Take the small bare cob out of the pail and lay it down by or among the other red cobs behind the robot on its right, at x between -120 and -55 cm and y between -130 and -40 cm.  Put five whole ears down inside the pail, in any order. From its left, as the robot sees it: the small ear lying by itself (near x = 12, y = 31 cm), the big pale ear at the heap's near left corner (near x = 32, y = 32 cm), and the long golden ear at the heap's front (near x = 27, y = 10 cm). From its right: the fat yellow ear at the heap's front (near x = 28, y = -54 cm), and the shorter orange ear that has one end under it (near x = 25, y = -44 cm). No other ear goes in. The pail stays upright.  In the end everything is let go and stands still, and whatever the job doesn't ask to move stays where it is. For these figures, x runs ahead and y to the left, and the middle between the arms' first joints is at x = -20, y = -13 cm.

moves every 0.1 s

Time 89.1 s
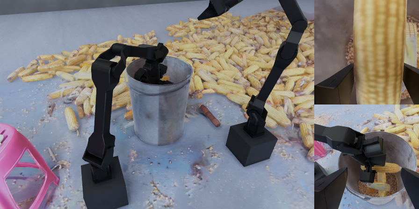C534 R538546457423559522536513592061 L495635474503593537583518447047

L492587488488486504490
L496535493495494502490
L500504500
hold
hold
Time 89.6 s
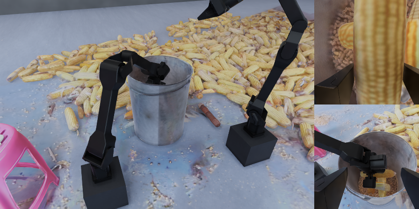C534 R538546457423559522536513592061 L493656471496596527588516456047

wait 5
L500504501
L500508501
L500510501
L500511501
L500510502
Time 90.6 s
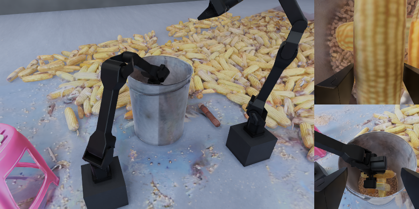C534 R538546457423559522536513592061 L493659471496596527588516456047

L500510501
L500510501
L500509501
L500506500
L500504500
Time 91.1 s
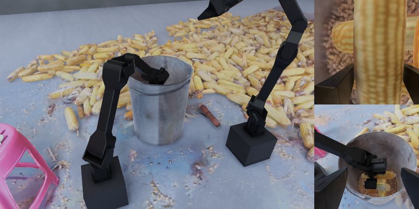C534 R538546457423559522536513592061 L492664472496596527588516456047

L501503500500500500515
L500501499500500500515
L501501498500500500515
hold
hold
